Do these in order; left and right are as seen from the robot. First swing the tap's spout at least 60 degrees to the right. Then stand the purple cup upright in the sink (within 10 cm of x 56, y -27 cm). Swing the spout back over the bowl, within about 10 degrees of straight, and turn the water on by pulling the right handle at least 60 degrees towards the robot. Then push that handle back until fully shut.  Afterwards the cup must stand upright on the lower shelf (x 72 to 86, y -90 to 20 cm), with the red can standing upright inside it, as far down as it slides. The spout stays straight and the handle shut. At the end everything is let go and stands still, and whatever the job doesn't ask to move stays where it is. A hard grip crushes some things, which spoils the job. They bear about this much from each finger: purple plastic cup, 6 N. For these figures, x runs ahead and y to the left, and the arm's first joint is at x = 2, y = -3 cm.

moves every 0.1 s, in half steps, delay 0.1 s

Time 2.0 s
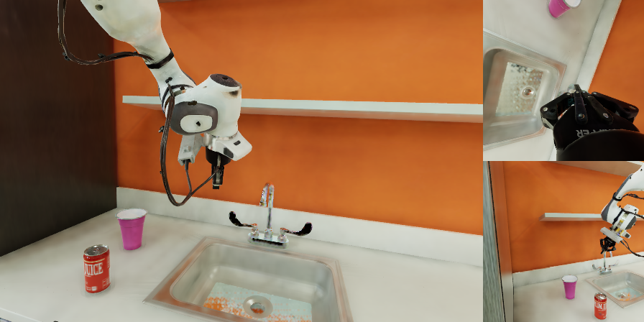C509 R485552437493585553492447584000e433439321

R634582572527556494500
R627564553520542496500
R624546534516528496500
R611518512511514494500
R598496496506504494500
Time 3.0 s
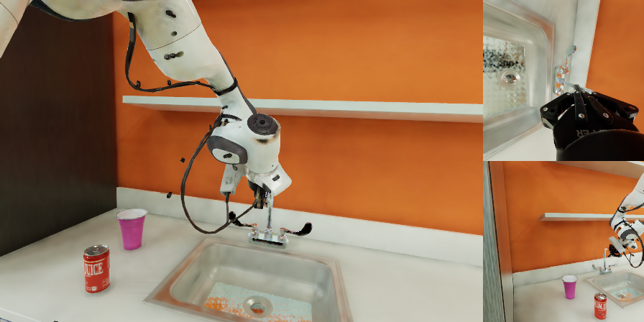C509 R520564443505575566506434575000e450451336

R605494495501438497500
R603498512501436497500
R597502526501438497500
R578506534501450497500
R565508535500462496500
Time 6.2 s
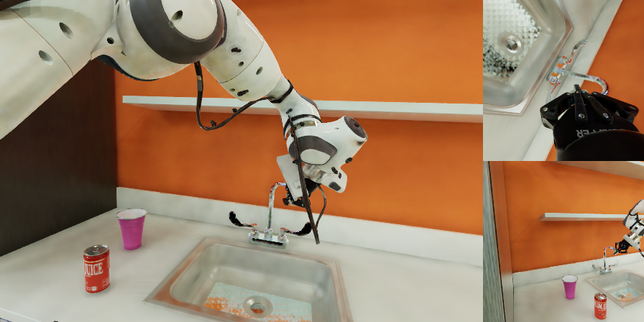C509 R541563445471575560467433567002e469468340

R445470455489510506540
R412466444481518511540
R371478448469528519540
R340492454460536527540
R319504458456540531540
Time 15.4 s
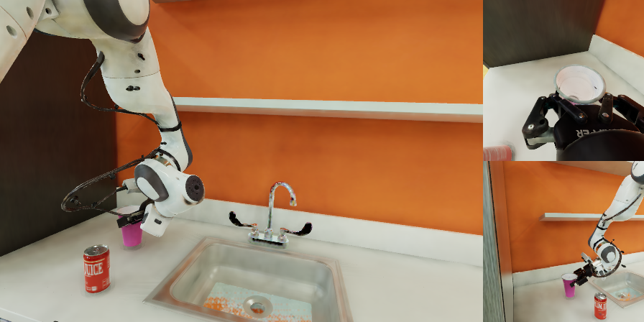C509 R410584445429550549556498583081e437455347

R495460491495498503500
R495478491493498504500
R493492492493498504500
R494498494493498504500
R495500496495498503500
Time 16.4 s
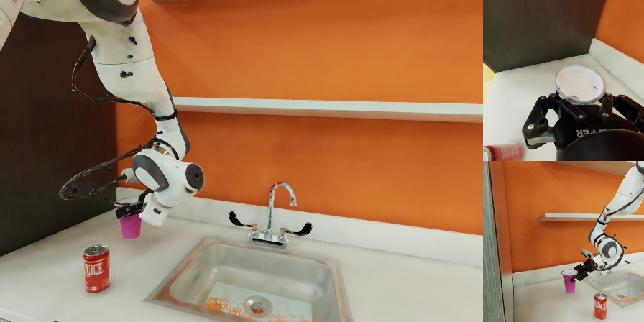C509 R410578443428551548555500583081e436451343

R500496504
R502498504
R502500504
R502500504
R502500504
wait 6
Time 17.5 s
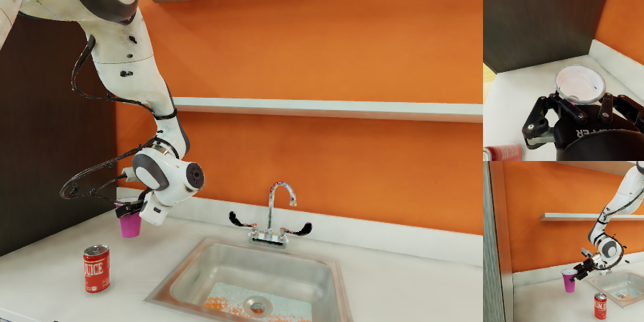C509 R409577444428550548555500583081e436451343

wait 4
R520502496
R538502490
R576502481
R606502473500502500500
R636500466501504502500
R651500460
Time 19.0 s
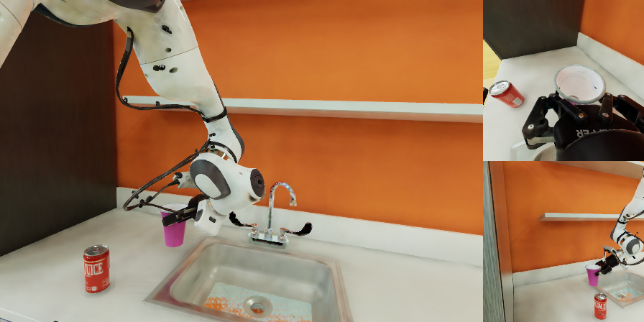C509 R453576431429550550558501582081e449452338

R657510470
R657510470
R658512472500502500500
R651530476
R641548479
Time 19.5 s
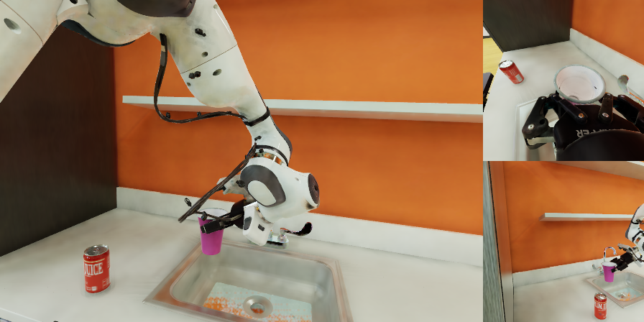C509 R483576422431551551559500580081e461458337

R610582487
R583612498
R548632508
R524640514
R508638518504496500500
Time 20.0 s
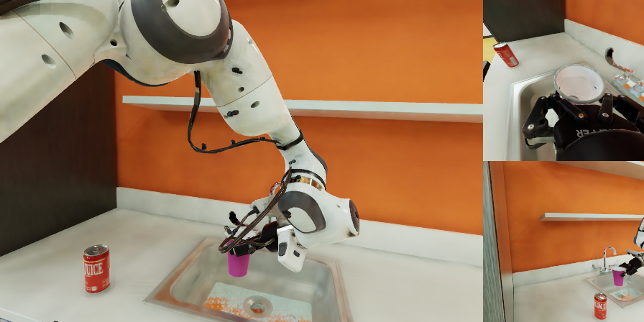C509 R502591416431551551561503579081e473472340

R504634520506498499500
R506614524508500498500
R512598525510502497500
R514576529511502494500
R514560529511504494500
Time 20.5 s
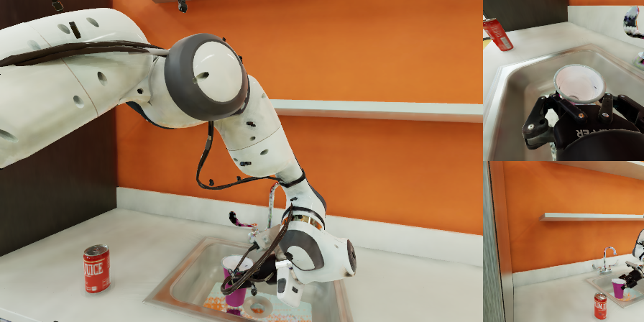C509 R501612415428550548558506581081e479488344

R514550529510504492500
R513546527510504492500
R510534526508504493500
R509524525508504493500
R509518525508504493500
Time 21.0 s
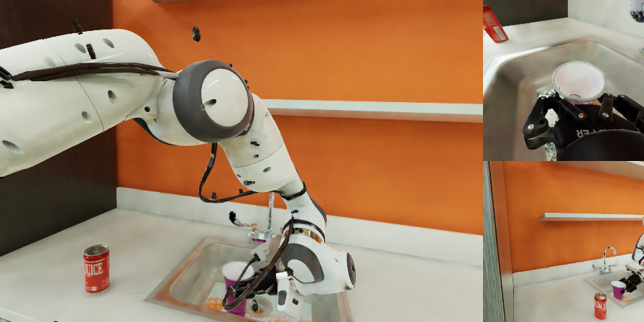C509 R501619416428550548558505581081e481494345

R508512523508506493500
R505512522508506493500
R505512522509506495500
R502510517507504496500
R500508509
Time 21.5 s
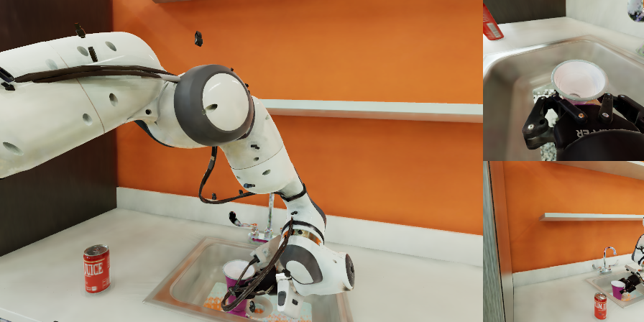C509 R502620417429550550559503581081e481495345

R502504504
hold
hold
hold
hold
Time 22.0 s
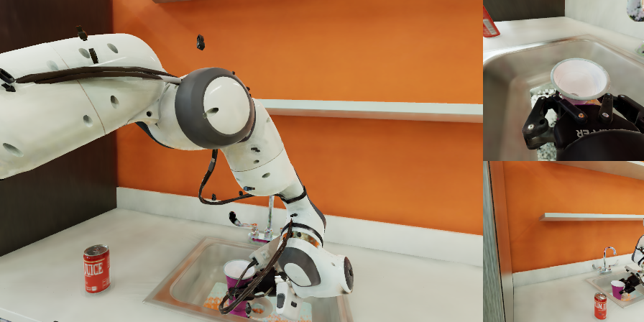C509 R503621418431550552560501580081e482496345

hold
R508496493500500500507
R517494486500500500507
R532486475500500500505
R543478462
R556450448
R563424436
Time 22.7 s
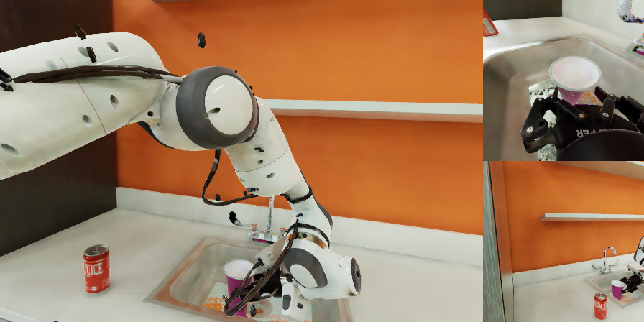C509 R508620417432550554562499579088e483495343

R552378441493502499500
R539342451489508497500
R524316473485514494500
R511302487483518494500
R519314510480522493500
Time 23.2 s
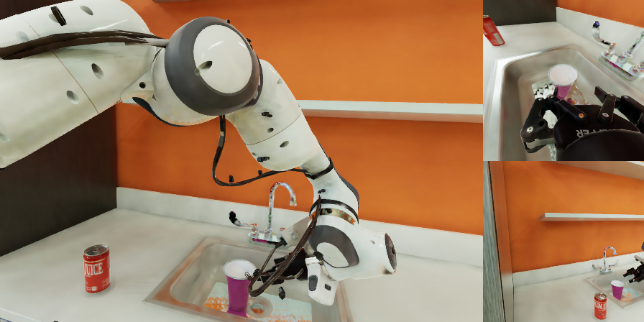C509 R522599412438553558566496575088e482484337

R534332529477526492500
R553362551476526490500
R567386568476526493500
R583402580476524493500
R595410589476524493500
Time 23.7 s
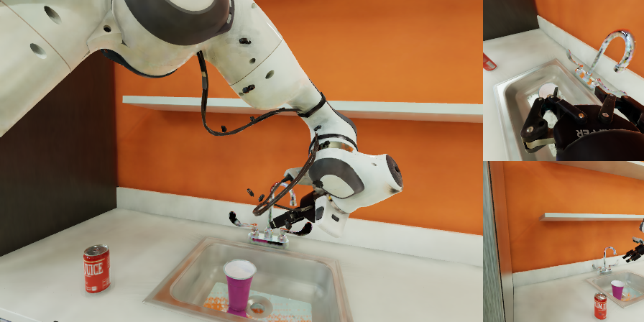C509 R534568423451561562577497563088e473468335

R594426592477522492500
R590442592478520494500
R554492589482514496500
R524534585483510498500
R491570576486506499500
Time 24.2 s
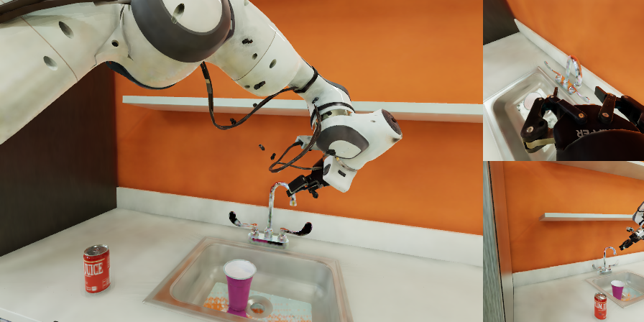C509 R547553438462567564585498553088e474471338

R474586569487502498500
R460568540490502499500
R454542516493502499500
R448514488495506503500
R439498468496510502500
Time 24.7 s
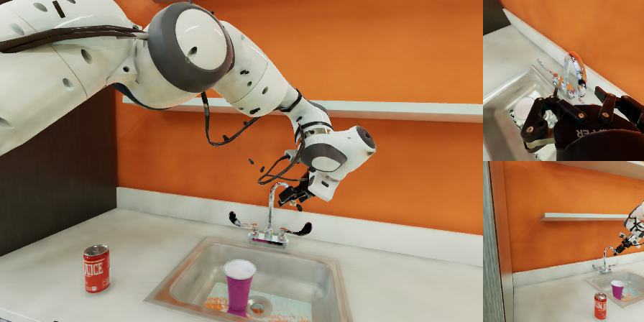C509 R543566449464571561586499552088e472478345

R422490454497524504500
R405486447498536501500
R383486450498548501500
R368486452498552501500
R354486464497552504500
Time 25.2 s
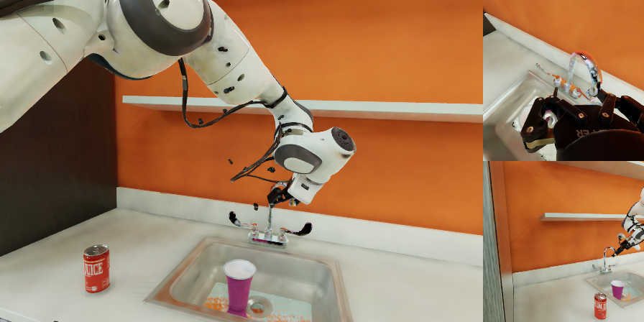C509 R537567447478571567595499532088e463466343

R343486480498550505500
R357486490498538505500
R384488493498530505500
R423488488498516505500
R457488485498508505500
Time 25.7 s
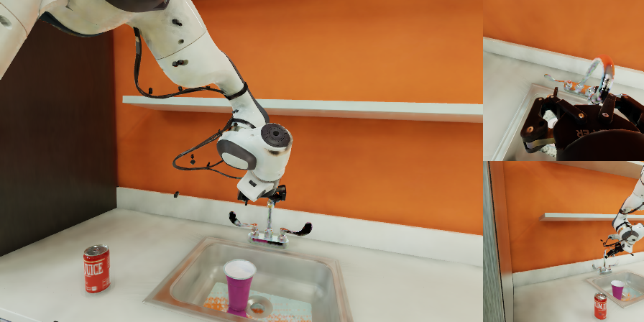C509 R518566447499571571600499503088e449453340

R482474467500504504500
R492460452
R499434428
R503410409
R499410411
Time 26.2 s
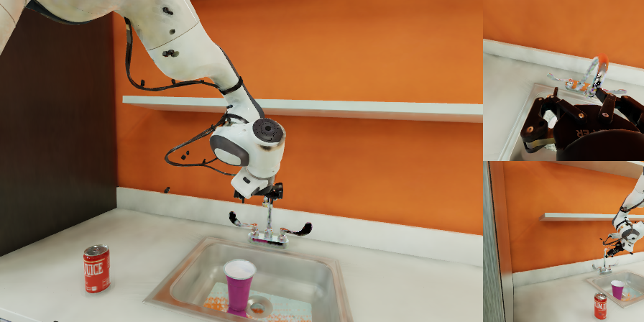C509 R516564444501571571600499501088e447450337

R489418422499498507500
R476446445500498509500
R471470464500496509500
R471488477500496509500
R475496484498496508500
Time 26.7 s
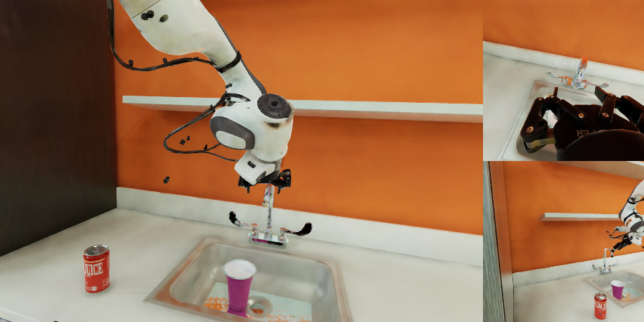C509 R520551433503571571600497499088e443443327

R478496489499496507500
R481492490499496507500
R484490491501498506500
R489490492
R493492495
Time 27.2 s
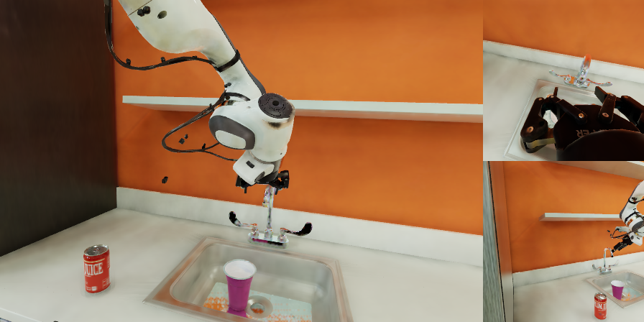C509 R518551432500571570600500500088e442442325

R496498500
hold
R499504503
R502504504
R505502502
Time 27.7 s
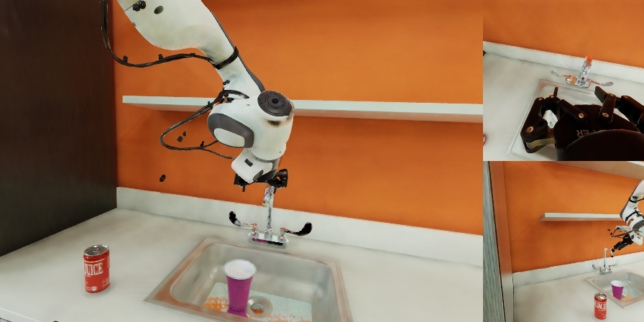C509 R516551431499571571600501501088e441442324

R505502502
R505502502
R504502503
R504502503
R504502503
R504502503
R504502503
R504502503
R504502503
R504502503
R504502503
R504500503
R504500503
R504500503
R504500503
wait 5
R517508506495492496462
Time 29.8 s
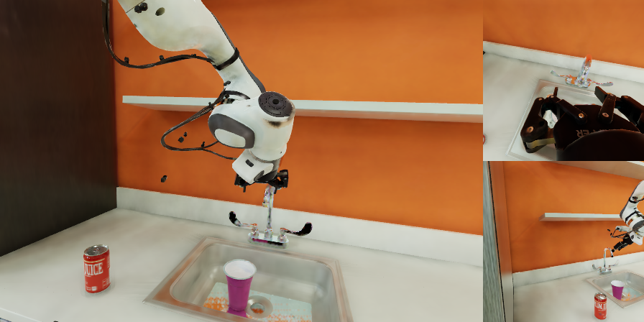C509 R517551431499571571600501500088e442442325

R535516513492482493462
R571536525486464483465
R598554537481450478475
R624568546483438473485
R635578551483432468494
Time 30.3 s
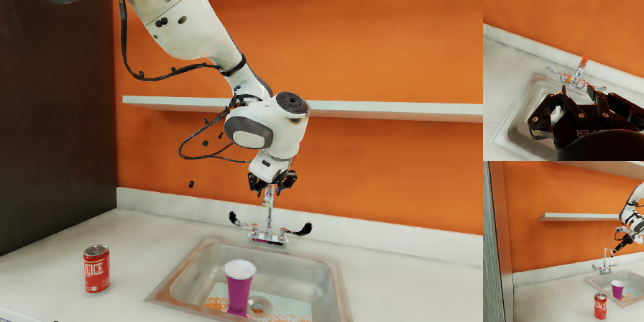C509 R526554434496576565598491517054e447447331

R639582553488428466500
R637580557491428464500
R629576556497428465500
R621570554501432465500
R597580552503444473500
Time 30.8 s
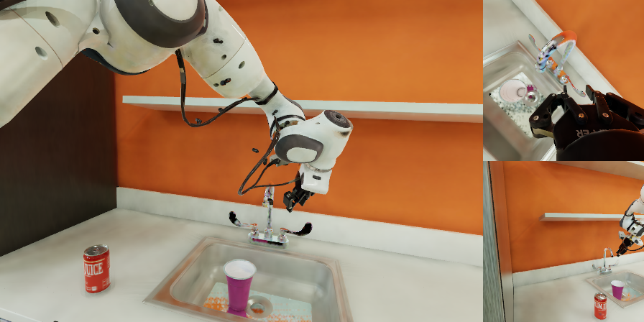C509 R550566442490582556579472555051e464467344

R574590548504456482500
R544596538504472491500
R524596528503482496500
R507578508503490501500
R498556492502494504500
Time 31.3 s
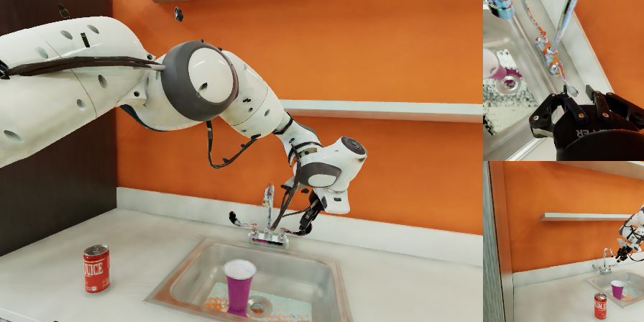C509 R561584449488583554564465568051e475488349

R488528475504504507500
R479506461504512511500
R466496455504528520500
R450490447503540530500
R433484445502554540500
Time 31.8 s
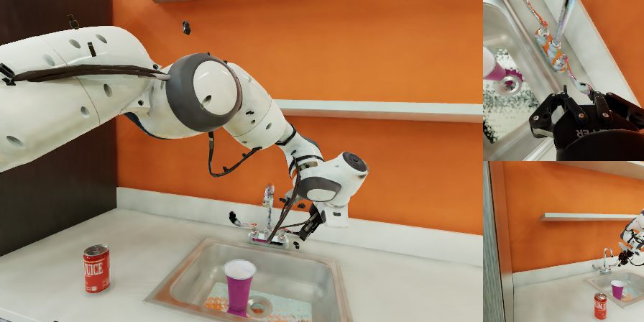C509 R560591446488582556571468563051e476490349

R418482442500560546500
R406482445499562548500
R394482449499560548500
R387484457499552544500
R383486466500542537500
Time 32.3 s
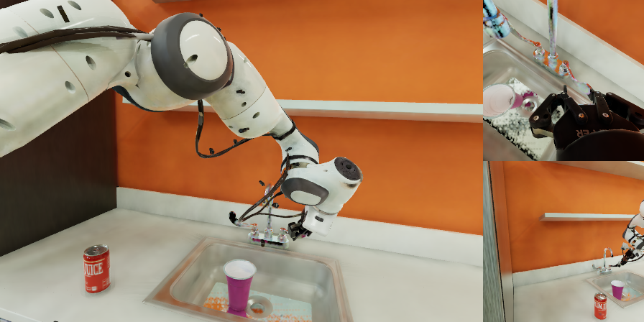C509 R552590440490578562594488531051e472479347

R385486479503528526500
R392484486504518516500
R417484486503510510500
R439484485501506506500
R459484484
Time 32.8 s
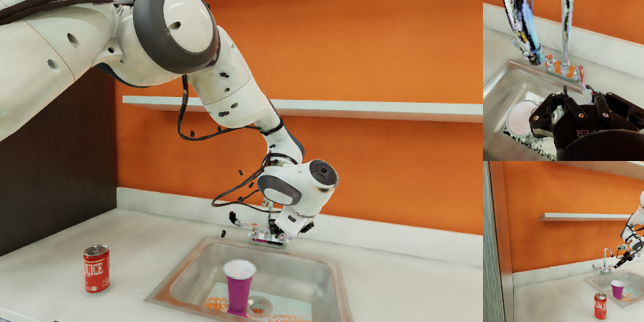C509 R540590439491576565599499516051e467471345

R470486482
R475486484
R476486486
R479488487
R483492489
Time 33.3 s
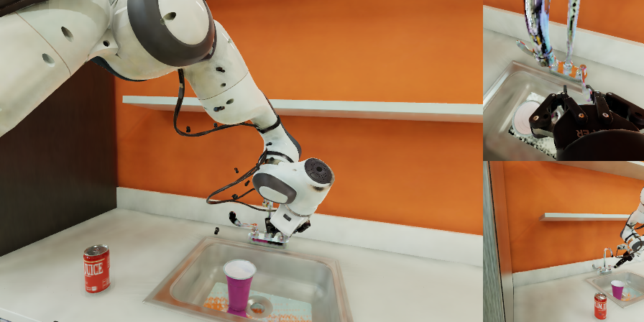C509 R536589438491575565599500514051e465468344

R489496492
R495500496
hold
R503504501
R505504502
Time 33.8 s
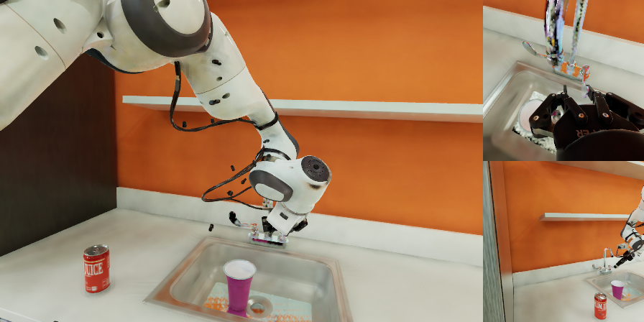C509 R534587437490575565599501514051e464466343

R505502502
R505502504
R505502504
R505502504
R505502504
R505502504
R505502504
R505502504
R505502504
R505502504
R505502504
R504504503
R501504502
hold
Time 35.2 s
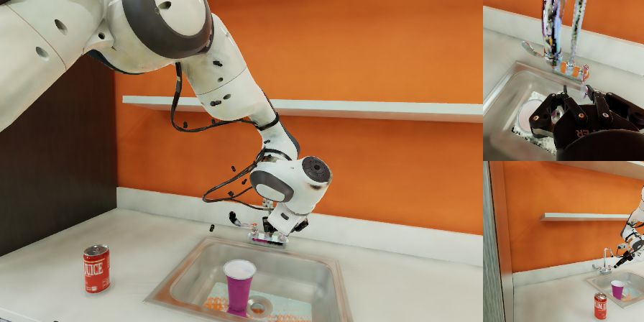C509 R535587437490575565599500515051e465466343

hold
hold
hold
R520500498
R541502496
R569504492498496501500
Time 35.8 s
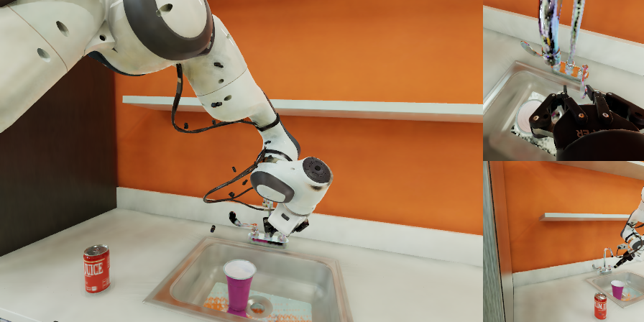C509 R536588438491575565599500514051e465467343

R586510489496494500500
R569510492496494502500
R562510500495490498500
R558508509492486493500
R555506517490476485500
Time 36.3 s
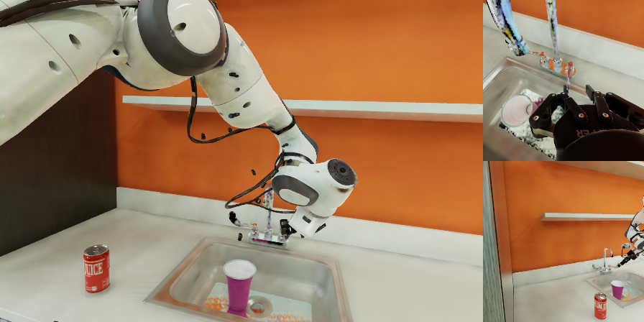C509 R548588436489575565598498518051e471473343

R554504523491468480500
R550502529494462476500
R548502533496458472500
R545502537499456469500
R542502539499454469500
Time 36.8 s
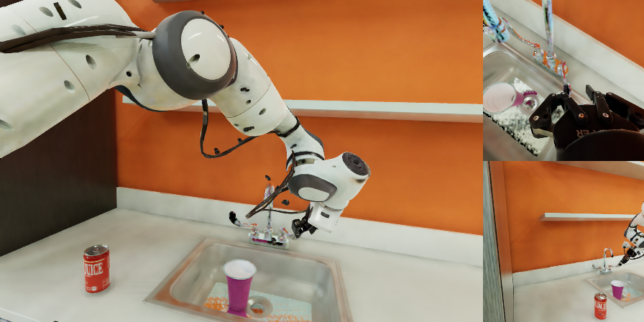C509 R556587439488578561593487535051e474480345

R537502541499452469500
R530502543497452470500
R523504533499464478500
R519504531498470480500
R515504528498474483500
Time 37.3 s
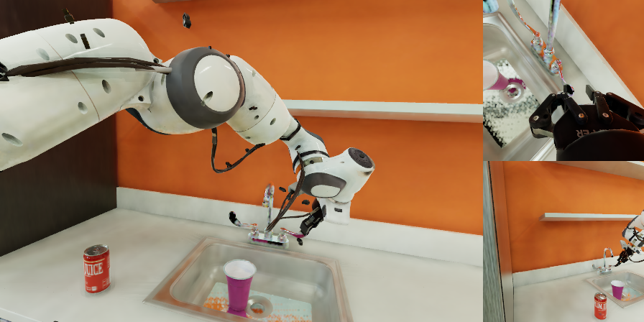C509 R562586446487580558576470558051e478490347

R514504525498474483500
R511506519498480488500
R510506518497484490500
R509506516496486493500
R509506516496488493500
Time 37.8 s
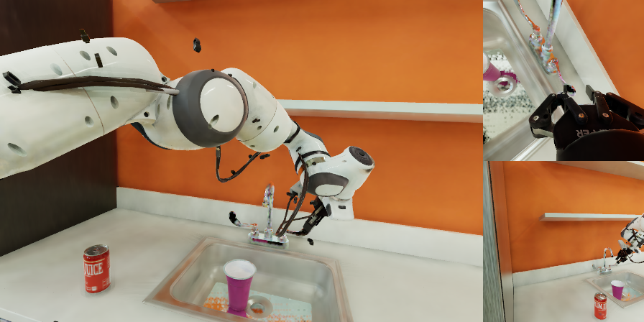C509 R564586451486581557566465566051e479497348

R510506518496490493500
R510506518496492493500
R511506517496496493500
R511506517499498494500
R511506517499500494500
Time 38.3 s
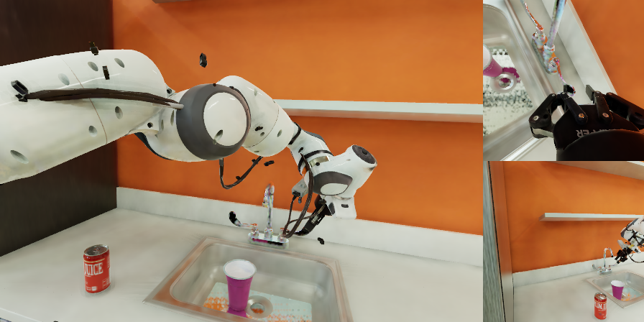C509 R564586451483582555562465570051e480501348

R511506517499502494500
R510506515498502492500
R510506515498504492500
R510506515498504492500
R510506515498504492500
R503484510498504492537
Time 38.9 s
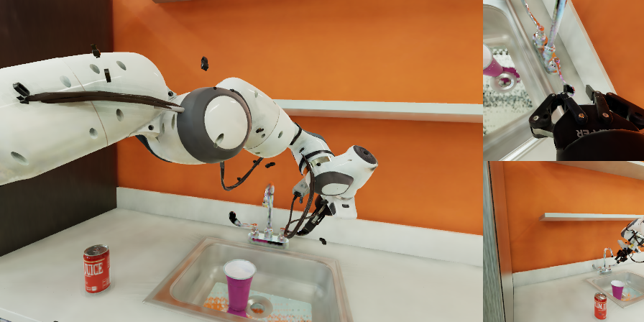C509 R564586451482581555562466571051e481501348

R497462504498504492537
R478434480497502495535
R455410452496498497525
R430410402491494500516
R409418360489490501507
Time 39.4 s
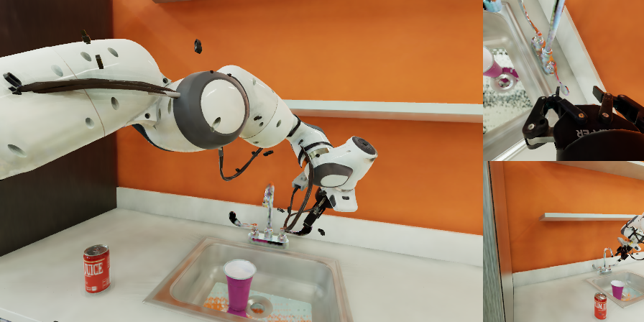C509 R564578451484581556561463570085e479494347

R385434333486488503500
R361452314482486505500
R329480306478484510500
R304502307475484514500
R282510324475482514500
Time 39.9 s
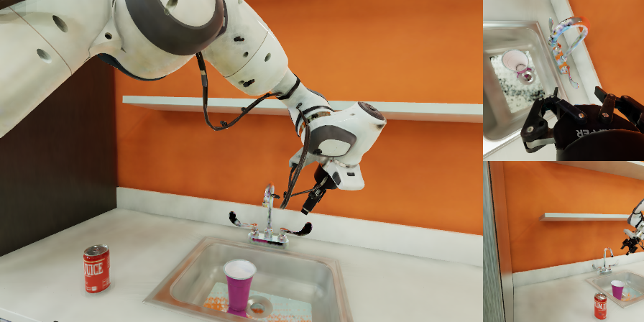C509 R554561430481583552555465576088e469466338

R277502344478480510500
R278488376482480505500
R284482398485482502500
R287486416487484501500
R290492426487484498500
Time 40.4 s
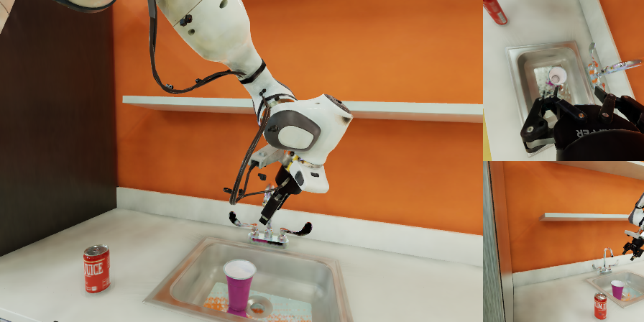C509 R518562410468586539547478585088e452447326

R295498435487486498500
R298498440485486497500
R302498443485488497500
R304498444486488496500
R309498443486488496500
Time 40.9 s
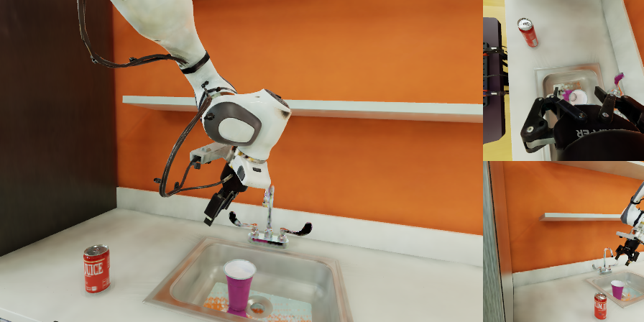C509 R482563404462588528536486592088e437438315

R312498444488490495500
R316498444488490495500
R319498445488490495500
R320498446488488495500
R322500447490488494500
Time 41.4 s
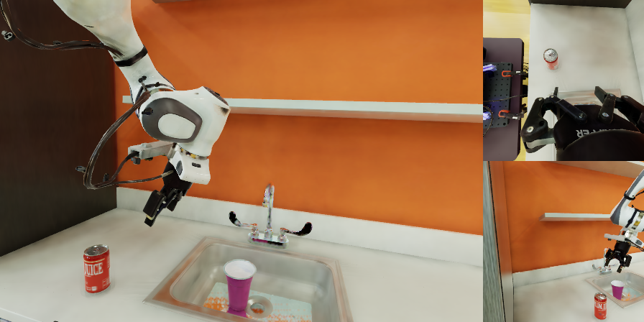C509 R446563398457589517526494596088e425434304

R332510451490490494500
R341520455492492493500
R387536464494496494500
R428548473
R471538480
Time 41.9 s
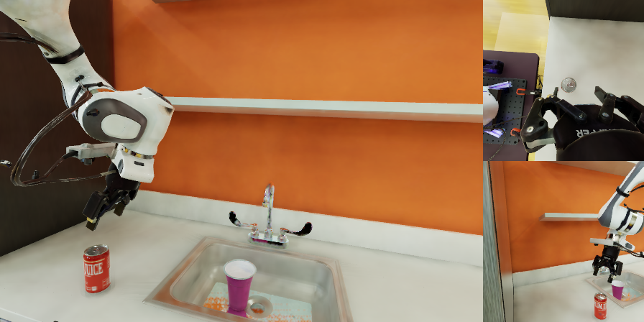C509 R416566392457590506516501599088e418433298

R493528488499506498500
R501516493
R503510496
R503506496
R503504496
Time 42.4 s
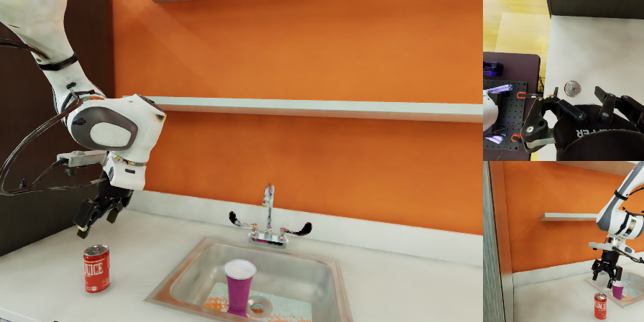C509 R413570390457590506517502598088e418433299

R502504495
R500504496
R498500496
hold
hold
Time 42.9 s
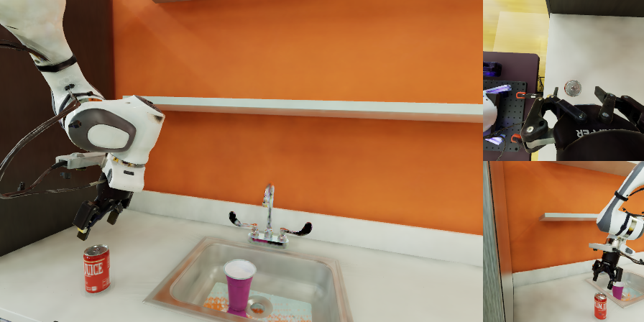C509 R413571390458591507518501598088e418433299

hold
hold
hold
hold
hold
hold
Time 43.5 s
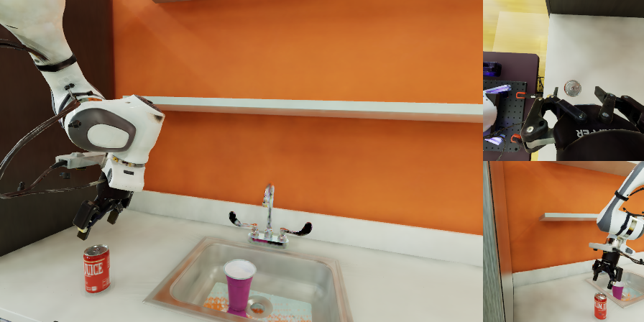C509 R413571390458591507518501598088e418433299

hold
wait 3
R499520498
R499538498
R500562500
R501582502
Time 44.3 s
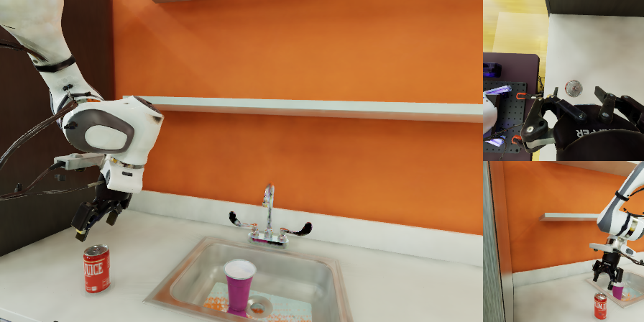C509 R413572389458591508520501598088e418433300

R502588504
R503586505
R504564507
R501540511
R500520516
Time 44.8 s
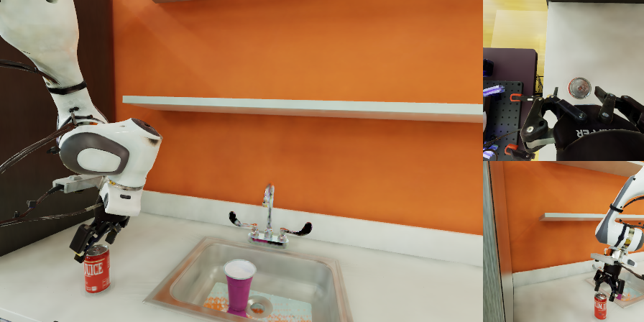C509 R413583388458591507520502598088e421434309

R500510521
R501508518
R501508518
R501510513
R500510509
